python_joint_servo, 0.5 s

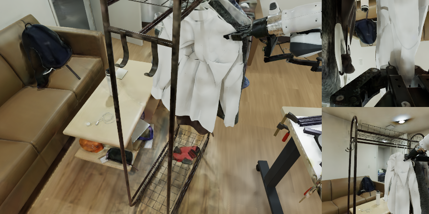R joints -24 -17 3 -131 -57 174 64, 614 -179 819, 78 -41 -47, 47 88 3, 15. Camera 840 724 1256, 5 -71 -70, -100 -7 0
arm.servo_j([-0.413, -0.290, 0.045, -2.288, -0.996, 3.042, 1.120])
arm.gripper.move(0.015)

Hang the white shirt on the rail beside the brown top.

arm.servo_j([-0.443, -0.277, 0.071, -2.292, -1.074, 3.032, 1.181])
arm.gripper.move(0.000)
